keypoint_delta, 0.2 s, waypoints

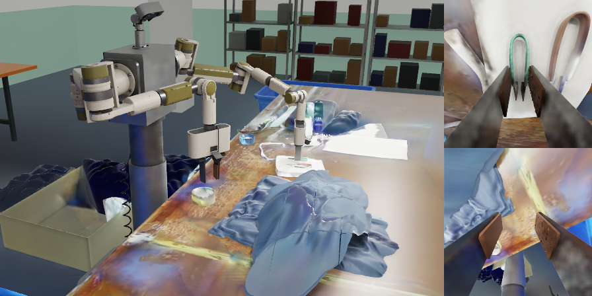R -41 640 1479, 0 100 0, -81 0 -59, 45. L 360 831 2154, -1 100 0, -13 0 -99, 21. Camera 883, 0 34 94, 100 0 0

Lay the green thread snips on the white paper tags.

R500500500496500497504500503 L500500500500501505500501496
